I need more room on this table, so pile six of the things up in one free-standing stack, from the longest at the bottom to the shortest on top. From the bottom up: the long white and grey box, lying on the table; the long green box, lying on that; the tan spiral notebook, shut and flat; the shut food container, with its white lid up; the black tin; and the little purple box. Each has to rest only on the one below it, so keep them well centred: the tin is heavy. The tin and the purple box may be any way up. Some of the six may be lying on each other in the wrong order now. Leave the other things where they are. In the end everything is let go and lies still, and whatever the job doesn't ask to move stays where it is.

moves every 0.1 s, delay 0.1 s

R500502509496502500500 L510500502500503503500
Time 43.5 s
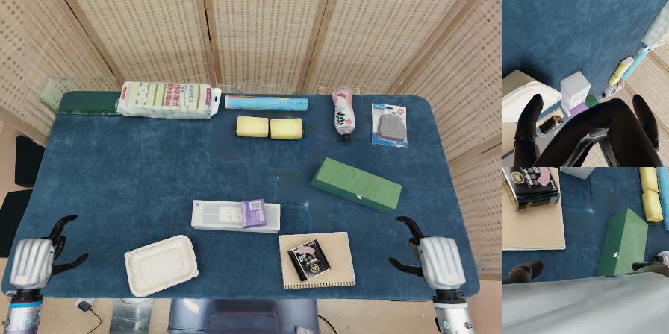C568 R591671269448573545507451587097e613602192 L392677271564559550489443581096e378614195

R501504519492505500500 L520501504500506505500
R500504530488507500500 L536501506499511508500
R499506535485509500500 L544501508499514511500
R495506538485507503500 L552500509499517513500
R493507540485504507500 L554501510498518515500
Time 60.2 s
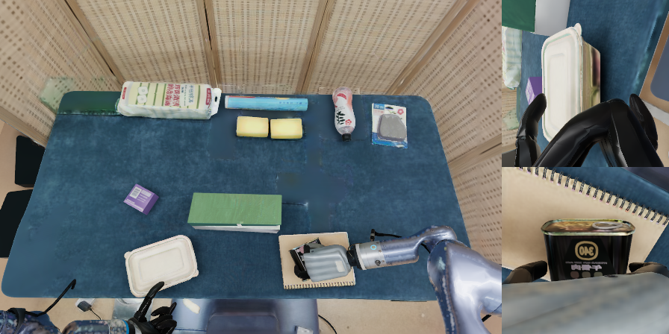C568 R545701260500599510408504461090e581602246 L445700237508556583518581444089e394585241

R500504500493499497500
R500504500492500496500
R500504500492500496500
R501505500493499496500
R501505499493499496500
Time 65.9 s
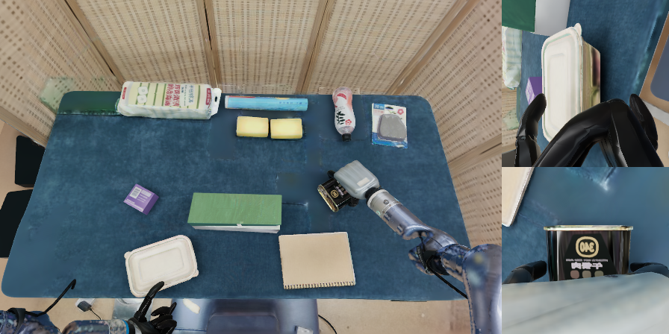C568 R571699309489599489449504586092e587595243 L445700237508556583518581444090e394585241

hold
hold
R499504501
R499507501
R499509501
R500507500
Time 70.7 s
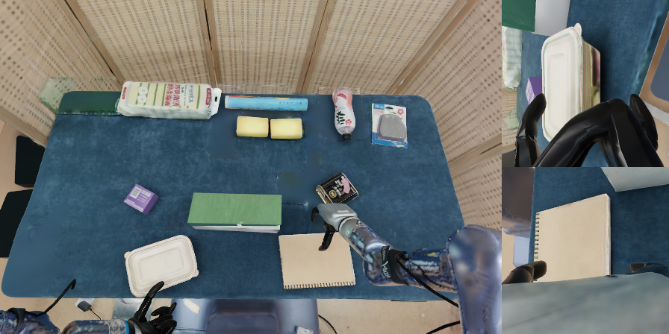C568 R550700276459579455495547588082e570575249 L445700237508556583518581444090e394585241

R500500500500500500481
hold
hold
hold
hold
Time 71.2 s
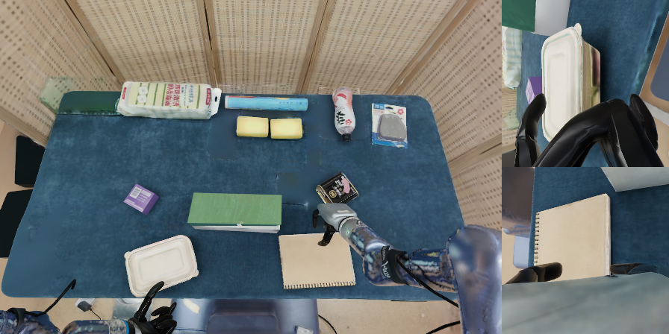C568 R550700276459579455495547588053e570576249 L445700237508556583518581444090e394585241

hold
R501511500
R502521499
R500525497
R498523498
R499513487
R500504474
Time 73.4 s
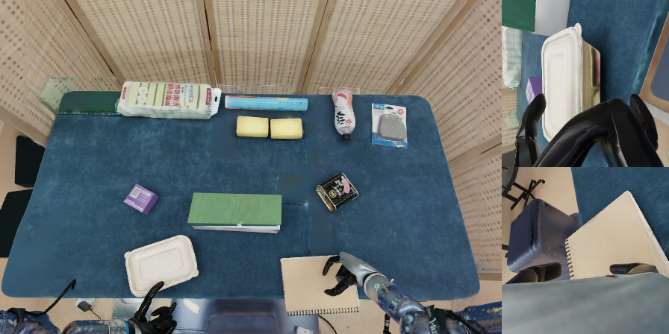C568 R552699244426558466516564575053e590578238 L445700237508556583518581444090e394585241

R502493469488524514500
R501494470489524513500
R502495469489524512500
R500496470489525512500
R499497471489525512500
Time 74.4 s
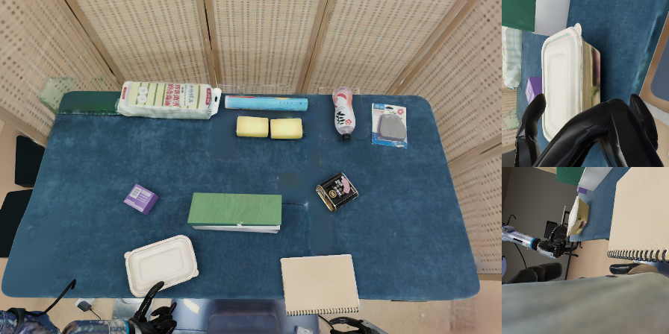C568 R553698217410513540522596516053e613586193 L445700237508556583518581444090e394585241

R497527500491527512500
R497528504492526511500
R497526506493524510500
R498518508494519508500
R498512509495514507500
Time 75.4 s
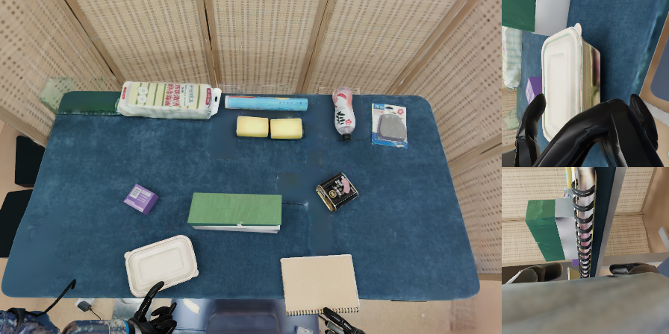C568 R552715226442507581501600491053e611608182 L445700237508556583518581444090e394585241

R499500505
hold
hold
hold
hold
R500500500500500500460
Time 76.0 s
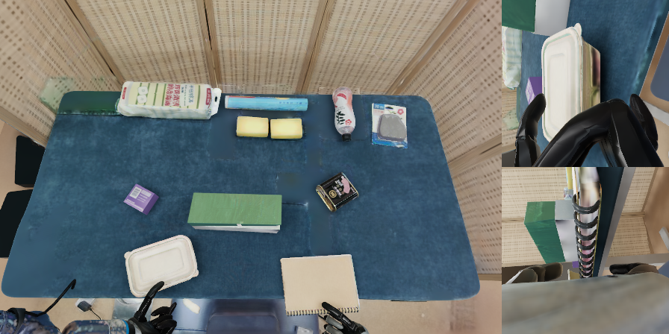C568 R552715229442507581501600492053e611608186 L445700237508556583518581444090e394585241

R500500500500500501460
R500500500500500501480
R500500500500500500494
hold
hold
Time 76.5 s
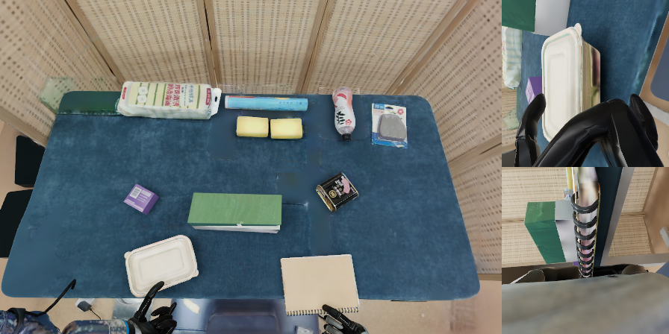C568 R552715229442507581500600492008e611608185 L445700237508556583518581444090e394585241

hold
hold
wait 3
R500489501
R501478501
R502465509
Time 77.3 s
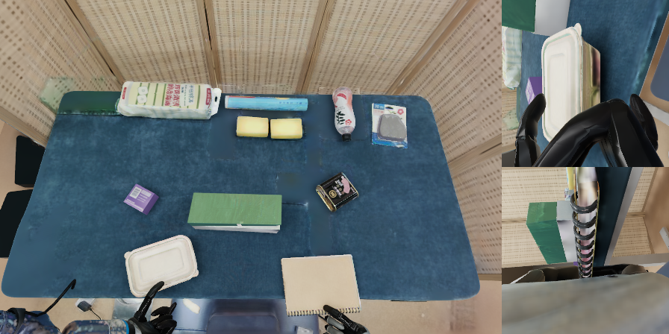C568 R552712229442507581500600491008e612605187 L445700237508556583518581444091e394585241

R505457516500501500497
R506452529501502500497
R504450538
R500451545501500499497
R498454547501500499497
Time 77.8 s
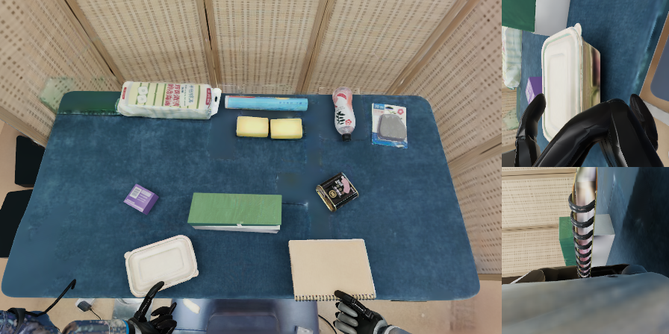C568 R555690241445508583500600490008e612584196 L445700237508556583518581444091e394585241

R493459546
R488462545
R471470540501499501498
R459478535
R445487526501499500498
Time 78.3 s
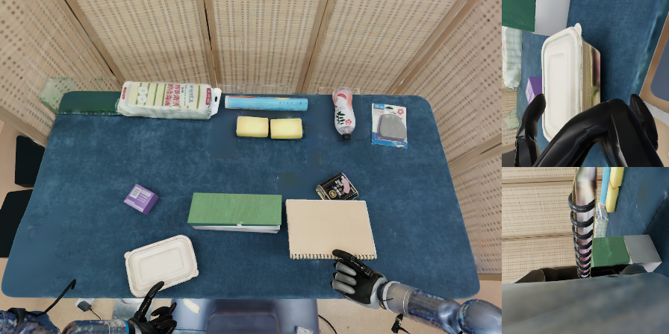C568 R548672264447508584499600491008e602566214 L445700237508556583518581444091e394585241

R439493522
R433499514501499500498
R434503512
R434506508
R434507506500500499498
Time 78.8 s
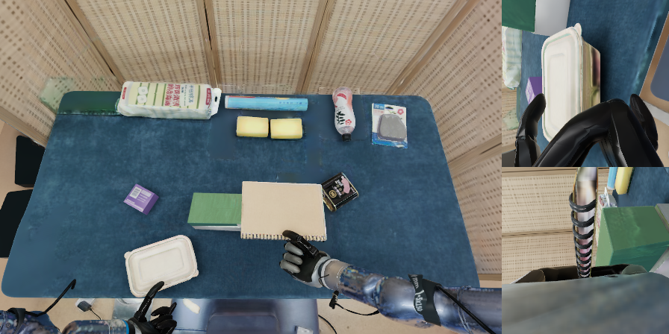C568 R517670274448507585499600491008e580565239 L445700237508556583518581444091e394585241

R441508504
R447508502
R460506502
R469504500
R485503500
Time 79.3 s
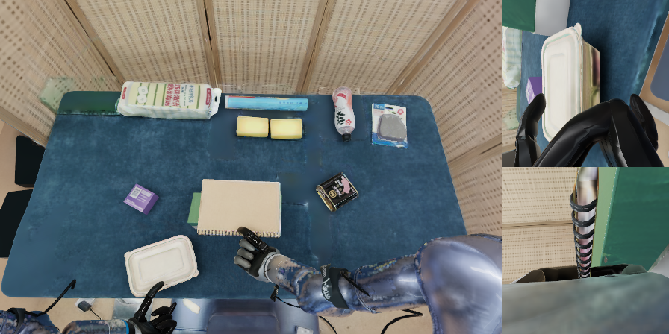C568 R492674277449507586500600491008e554568250 L445700237508556583518581444091e394585241

R493501499
hold
hold
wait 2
R500503499
R500506499
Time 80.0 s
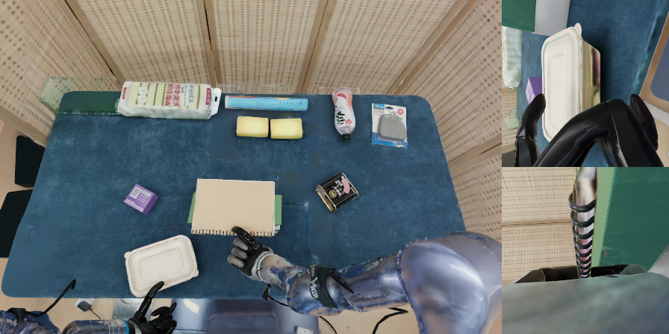C568 R489674277449507585500600492007e550569251 L445700237508556583518581444091e394585241

R500508498
R500509498
R501508497
R501506497
R501504497
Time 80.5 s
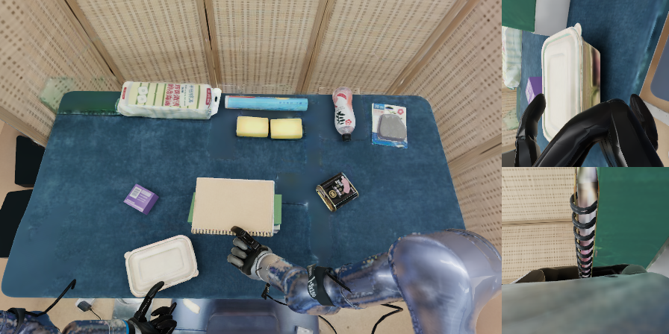C568 R489677277448506585500600493008e551572252 L445700237508556583518581444091e394585241

R501503497
R502502497
R502502497
R501502497
R501502498
R501502498
R501502498
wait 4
R500500500500501500540 L500500500500500500460
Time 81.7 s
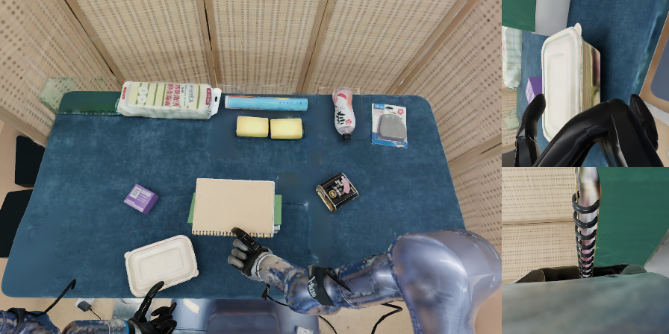C568 R489678277448507585500600492008e551573252 L445700237508556583518581444091e394585241

R500500500500501500540 L500500500500500500460
R499498502501500500540 L500500500500500500481
R499496505502500501540
R499497505502500501540
R499498503501500500531
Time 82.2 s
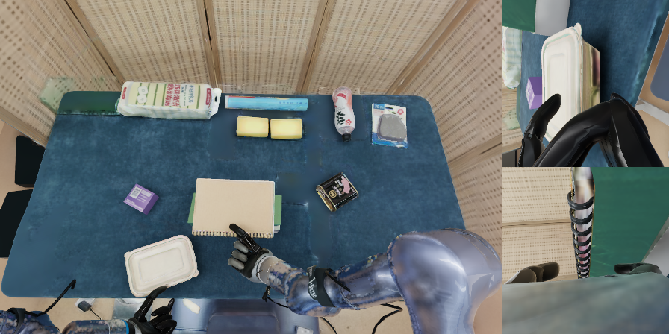C568 R490678276449508586500600491068e551573252 L445700237508556583518581444053e394585241

R499499501501500500517
R499499500500500500508
R500500500500500500505
hold
hold
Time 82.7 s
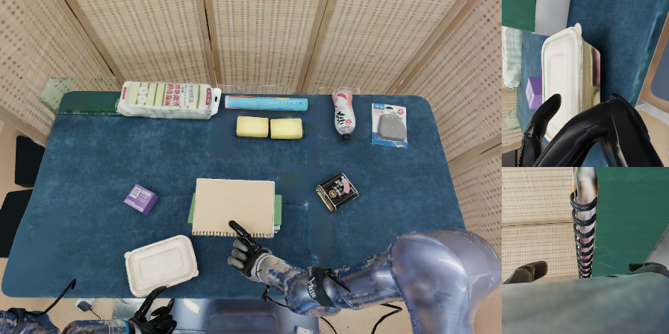C568 R489678276449507586500600492089e551574252 L445700237508556583518581444053e394585241

R500500489
R501500479
R506502478497502502500
R511502487496505504500
R523502495494509507500 L499500502
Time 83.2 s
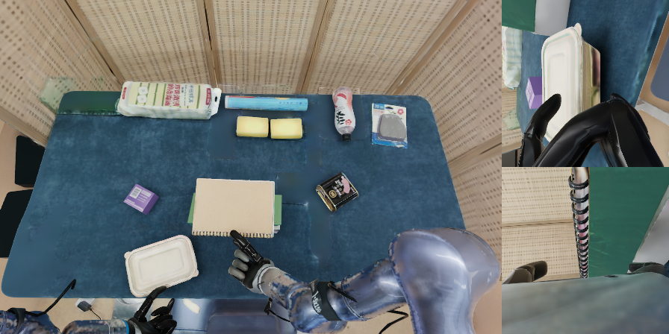C568 R490678270450507586499600491089e552575253 L445700237508556583518581444053e394585241

R532502500492512510500 L498501504
R544505502490516513500 L496502506
R549505502489518515500 L496502506e494500494
R552505503487520515500 L496502507e494501494
R551504506487520515500 L498501507
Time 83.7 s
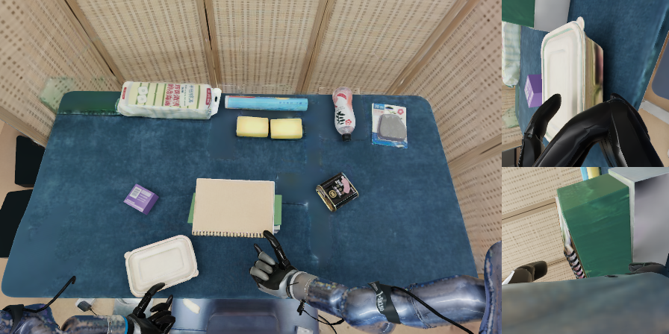C568 R510680269471515595472593477089e585585243 L444701239507556582519580444053e392585238

R548503510488519514500 L497501507
R545503512488518514500 L498501507e500500500
R537501514490518512500 L502500506502503499500e509499509
R532501514490520510500 L501500505504505500500e511499511
R528499518489522511500 L496503504499497501500
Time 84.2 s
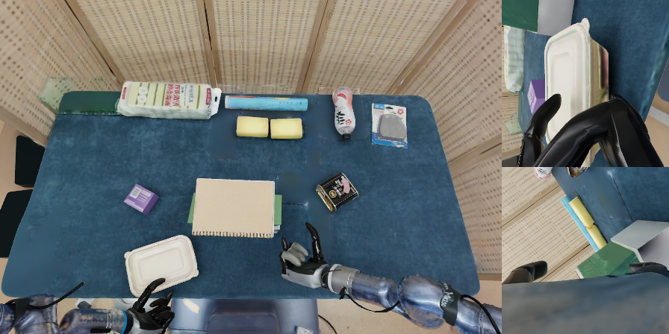C568 R532681275499531595443578474089e605588223 L443701242509555583518581445053e393585240

R530499522489523511500
R530498526489524511500
R529498527489524511500
R527499529489524511500
R526500529489524511500
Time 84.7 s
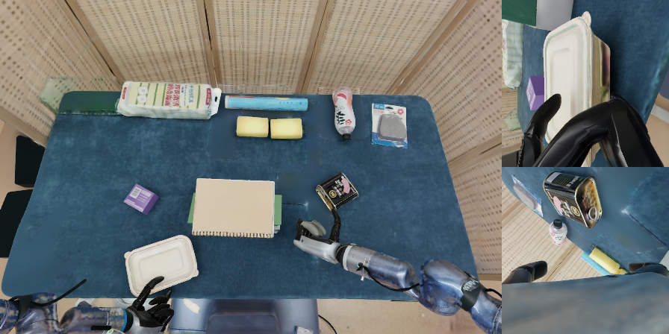C568 R547681287529553579420559490089e607588219 L443702243507555583518581444053e395585242

R522502528490522510500
R520505527490521510500
R514506519492518508500
R509505513494515507500
R507506511494519508500
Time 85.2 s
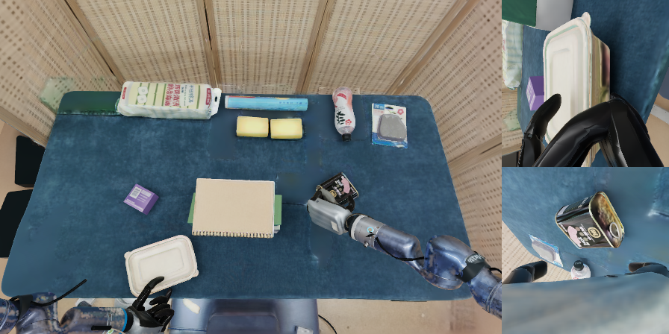C568 R558683299544572554411544514089e605589223 L443702243508555583518581444053e396585242

R509506513494523509500
R509508511493525511500
R510510511492527511500
R511511512492527511500
R510511512492527511500
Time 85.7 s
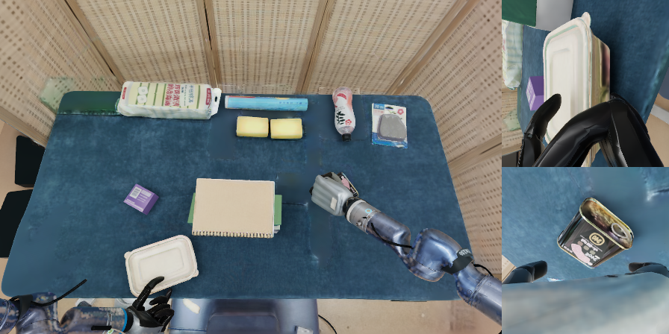C568 R562687305547585523418532547089e605598223 L443702243508555583518581444053e396585242

R510512511492527511500
R508513511492527511500
R508513509492525510500
R506512508493521509500
R503508507496515507500
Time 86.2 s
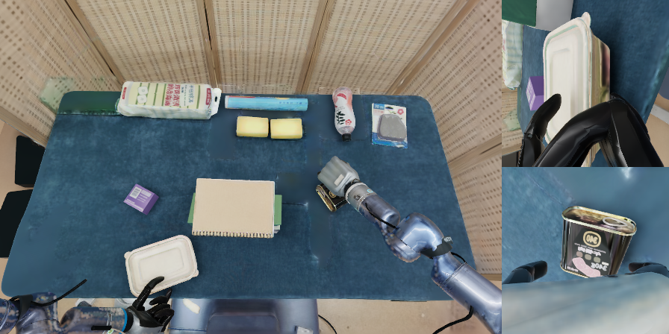C568 R568693311535594493440528575089e602610224 L443702243508555583518581444053e396585242

R502506505497511505500
R500503503498506502500
R499500502
R498500501
hold
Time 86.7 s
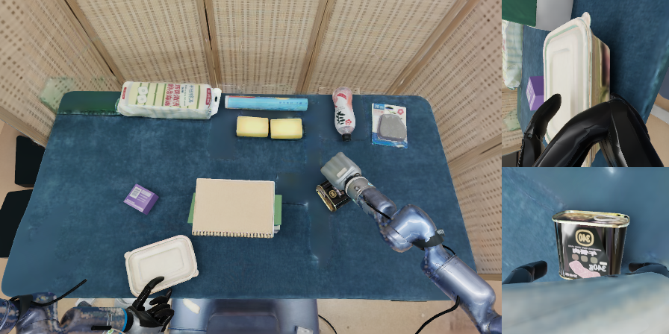C568 R569695313526595483451528583089e599614226 L443702243508555583518581444053e396585242

hold
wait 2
L500500500500500500460
L500500500500500500460
L500500500500500500479
L500500500500500500493
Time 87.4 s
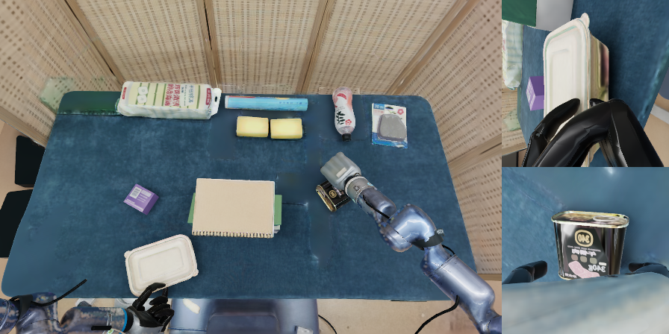C568 R569695313526595483451528583089e599615226 L443702243508555583518581444010e396584242

L500500500500500500495
L500500500500500500495
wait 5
L499489499
L498478499
L490468494501502500496
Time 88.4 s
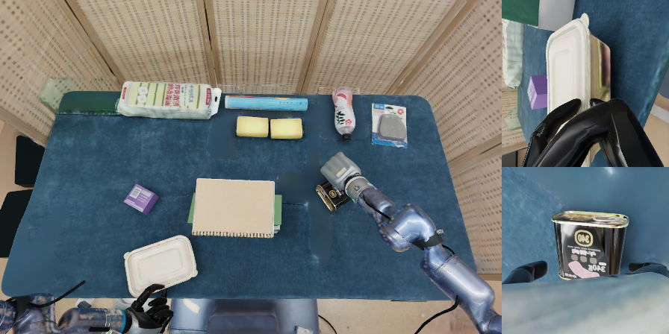C568 R569695313526595483451528583089e599615226 L442699242507556583518581444009e397581241

L482462489501504500497
L476457485501506500498
L476452484501507500498
L486450494501507500498
L498448506501507499498
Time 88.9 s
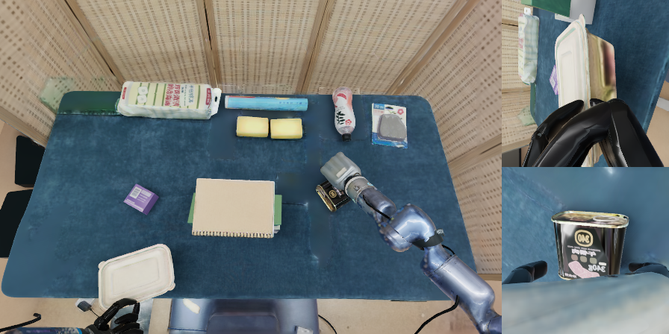C568 R569695313526595483451528583089e599615226 L432679235512557582514580442007e405560237

L513447520502508499498
L521448529502508499498
L532453536502508499498
L537459537502508499498e538477479
L545471536501508499498e533488489
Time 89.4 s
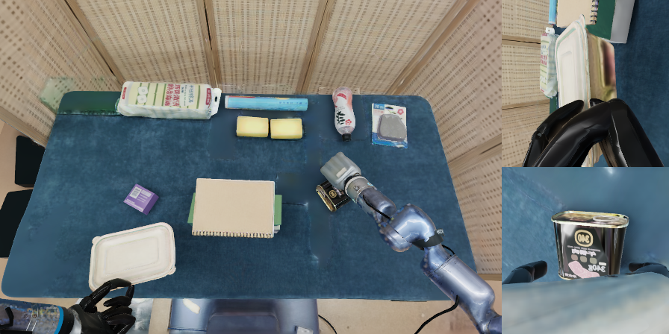C568 R569695313526595483451528583089e599615226 L440654248519556580509581441007e427540229

L550480536501508499498
L555492534501508499498
L557501531501508499498
L557510527500507499499
L557514525500507500499
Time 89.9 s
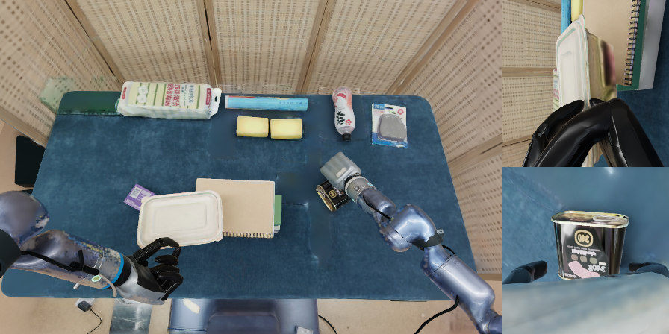C568 R569695313526595483451528583090e599615226 L465648266529555578503581442007e444540231

L550517520499506500499
L545518517499505499499
L532515511499503499499
L524511507
L512506503
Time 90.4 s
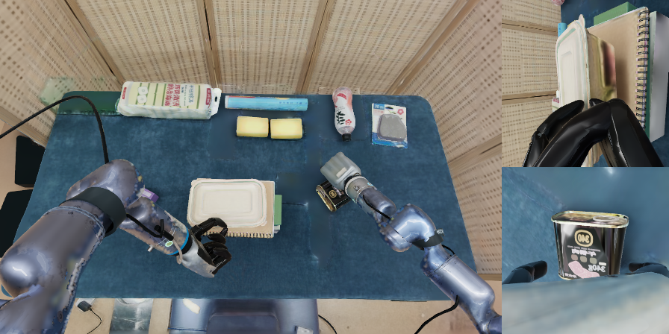C568 R569695313526595483451528583090e599615226 L487656276535555576498581442007e457550238

L504502501
hold
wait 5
L502504498504501501499
L503508497506501502499
L502506499505500502499
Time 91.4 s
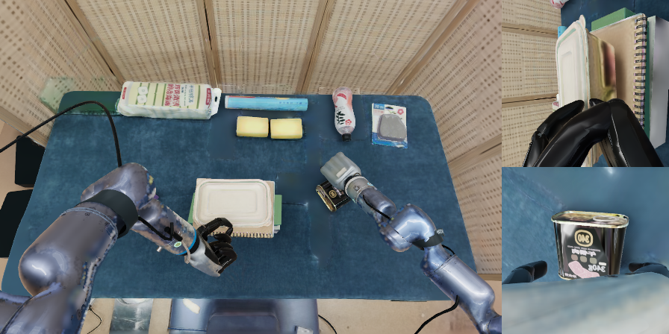C568 R569695313526595483451528583090e599615226 L489658276535553577497583444006e459551238

L502505500504500502499
L502506499504500502499
L502507498504500501499
L501505498
L501505497502500501499
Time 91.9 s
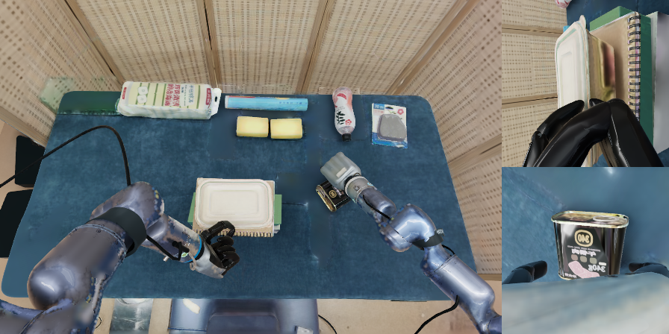C568 R569695313526595483451528583090e599615226 L490661276534548580495587450006e461550237

L501506497
L501505497
L500503497
L499502497
L499501497
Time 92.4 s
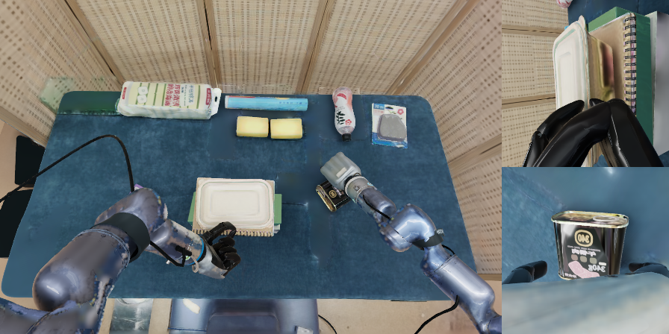C568 R569695313526595483451528583090e599615226 L491662275534547582495588452007e462550237

L499501498
L499502498
L499501498
L499501498
L499501498
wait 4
R500507500 L500500500500500500540
R501514501 L500500500500500500540
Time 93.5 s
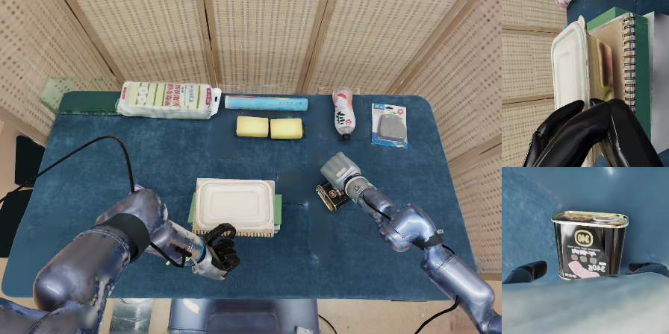C568 R569696313526595483451528583090e598615226 L491663275534547581494587451011e462550236

R501518499 L501499502501500500540
R501518498 L501498503501499500540
R503511494 L500498491501499499540
R505504491501500500500 L499498479501500499532
R506502491503500502500 L494497481499496498518
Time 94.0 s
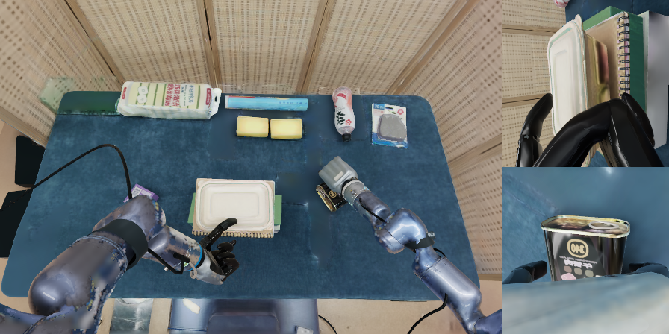C568 R569702312526595484451527583090e597620224 L490663271534547581494587451080e461549236

R505502492505500503500 L489496490498493497508
R505502494508500505500 L480495498496488494500
R503502495511500507500 L473495503495484492500
R503500496510501506500 L469495506494482492500
R502498496508501505500 L469495505493482491500
